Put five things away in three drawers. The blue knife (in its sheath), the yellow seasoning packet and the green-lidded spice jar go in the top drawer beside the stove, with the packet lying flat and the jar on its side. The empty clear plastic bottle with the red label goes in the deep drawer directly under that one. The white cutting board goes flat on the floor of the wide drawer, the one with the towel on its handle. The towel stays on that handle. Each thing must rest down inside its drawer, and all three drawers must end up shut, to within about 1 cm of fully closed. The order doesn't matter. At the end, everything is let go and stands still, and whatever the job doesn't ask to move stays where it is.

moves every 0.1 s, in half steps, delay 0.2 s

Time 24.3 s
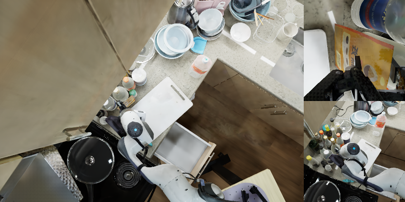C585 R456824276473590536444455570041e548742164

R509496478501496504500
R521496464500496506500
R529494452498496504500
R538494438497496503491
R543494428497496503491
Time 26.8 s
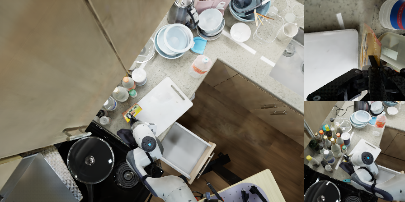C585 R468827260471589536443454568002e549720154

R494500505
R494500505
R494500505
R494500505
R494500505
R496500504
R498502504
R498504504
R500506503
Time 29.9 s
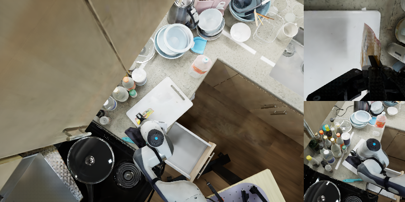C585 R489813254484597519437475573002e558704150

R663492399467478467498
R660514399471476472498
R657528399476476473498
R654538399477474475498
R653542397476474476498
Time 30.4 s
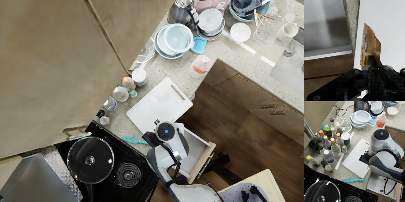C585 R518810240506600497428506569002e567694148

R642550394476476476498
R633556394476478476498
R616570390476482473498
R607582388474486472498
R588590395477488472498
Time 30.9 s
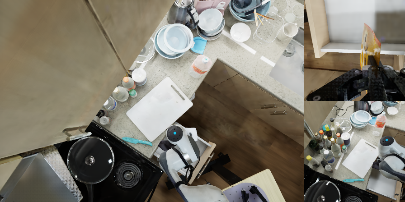C585 R543821225524596483425529559002e571691147

R576598403479490471498
R561594425484492477498
R553586443488492481498
R540574463493494487498
R529564479497496494498
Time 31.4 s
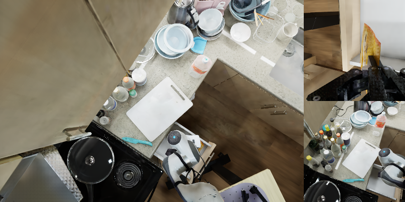C585 R558838208540587471430549551002e566695148

R522560488
R519560494
R516560494
R516562491
R513560491500498506498
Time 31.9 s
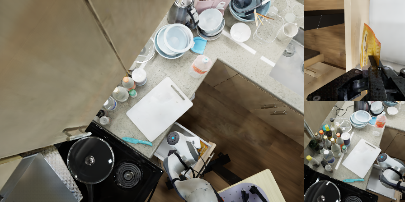C585 R564848204545583469432555549002e561702151

R512556489500496506498
R507544490500496506498
R505534493501496507498
R502522493498496507498
R502514493498496507498
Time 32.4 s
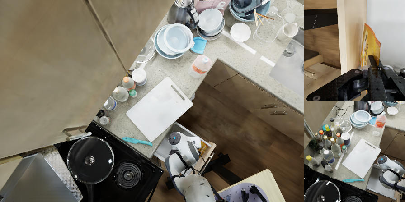C585 R566857204546583469433555550002e558707154

R496516496500496508498
R493520498500498508498
R483532505502496511514
R474542510505496514509
R465556518508496517516
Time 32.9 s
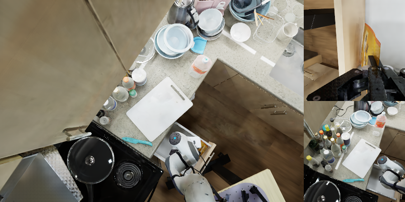C585 R566859204545584470432554550003e558708155

R461566522509496519507
R462574524509496522516
R464580523509496522510
R469584520512496525518
R472586517515494525511
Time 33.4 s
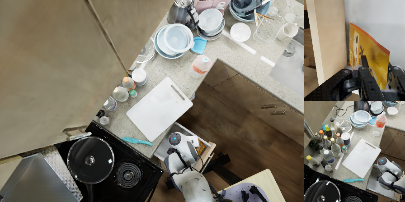C585 R561868207538589474428546553027e556712158

R477582513515494525519
R481576509513494523510
R483562508512496522513
R486552508509496519505
R484534506506496516500
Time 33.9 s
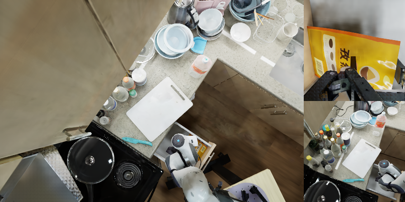C585 R556882211526595483423532556053e556720163

R484522506505496512500
R487512504504494510500
R490508501504494507500
R492504500503494506500
R494504497503496506500
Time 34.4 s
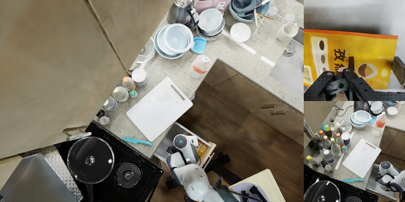C585 R554887212521597486422526557057e557723167

R494504497503496506500
R496504496501496504500
R502502496
R504498496
R504496496
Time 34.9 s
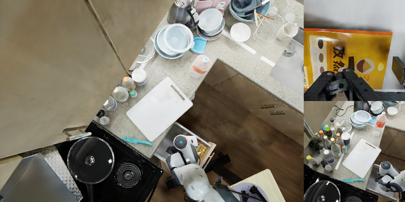C585 R553888213519597487420523556057e557724167

R503496494
R502496496
R500494497
R499494499
R499494499
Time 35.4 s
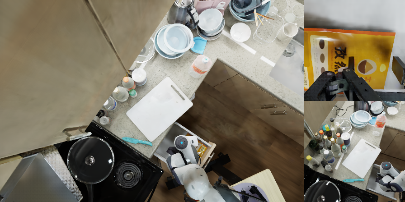C585 R554888212519597487420523555057e557724167

R499494499
R499494499
R499494499
R499496499
hold
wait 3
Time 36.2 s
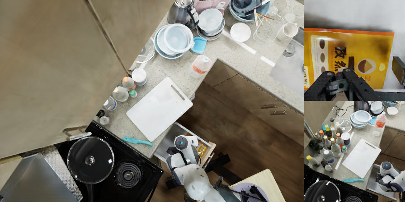C585 R553887212519597487420523556057e557723167

R503492497
R504484496
R513462488
R522440483499502501500
R523414484500510506500
R524392491500516511500
R508382514499532523500
R493380534500546533500
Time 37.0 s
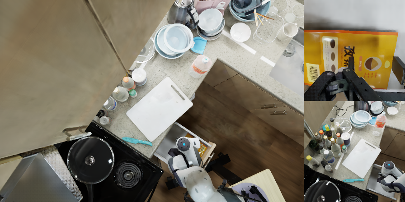C585 R555880210517598487421522558057e561716166

R472384555498558542500
R459388568497564547500
R450394576495568551505
R443398580495568551505
R434406585496568552505
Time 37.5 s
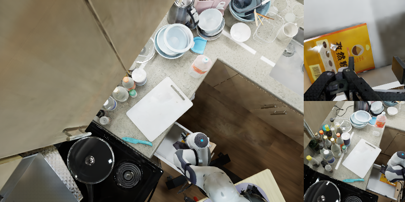C585 R551860219490599487442505581058e576701166

R425414590496566552500
R408432598498560554500
R397446603498556554500
R381468612500550557500
R370486619502546558500
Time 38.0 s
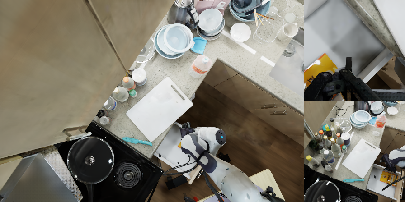C585 R540843234456590501483491598064e590695167

R363504629503544557500
R361516636503544557500
R361520641506544557500
R362520646507544558500
R365520649507544558500
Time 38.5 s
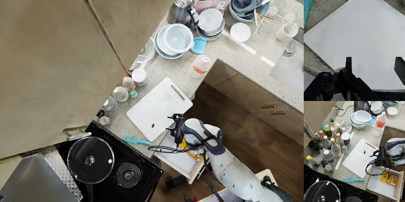C585 R518835252432570521517488598064e592702175

R366520650507546558500
R379520641508542553500
R390524628508540547500
R414526604506530536500
R434526582506524527500
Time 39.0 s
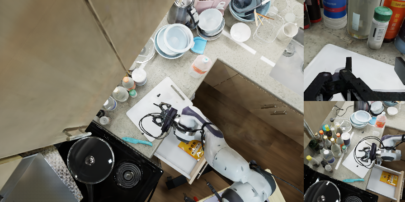C585 R495833273421542544546495589064e588720185

R461526561503514519500
R480522543502510511500
R492520532501506507500
R495518524501504504500
R495518518
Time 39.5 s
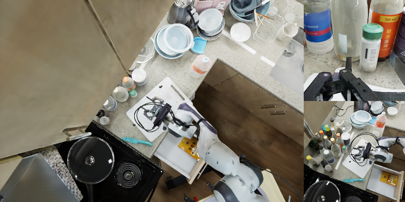C585 R485834282421531553556500583064e584731188

R495520515
R497522511
R497518508
R498510504
hold
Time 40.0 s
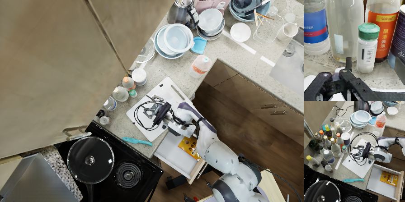C585 R484836284422530554557500582064e584734189

R501496501
R501494501
R501494499
R503498497
R503498494
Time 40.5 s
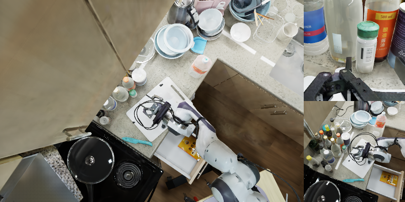C585 R484837285421529555557500582064e583736189

R503498494
R502498496
R502496496
R502496496
R503496497
R503496497
R503498494
R503500494
R503500494
